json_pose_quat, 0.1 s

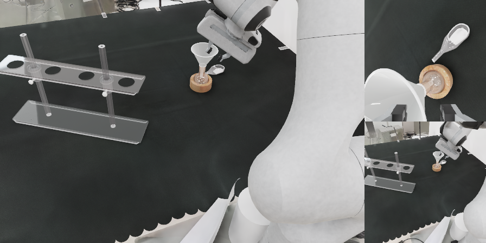R 652 -105 140, 22 43 -88, -45 -75 -48, 34. Camera -184 309 719, 67 -25 -70, -31 -95 4
{"arm": {"position": [0.652, -0.105, 0.140], "rotation": [0.244, -0.934, 0.255, -0.051], "gripper": 0.034}}

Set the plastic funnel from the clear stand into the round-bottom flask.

{"arm": {"position": [0.640, -0.121, 0.181], "rotation": [0.244, -0.934, 0.255, -0.050], "gripper": 0.055}}
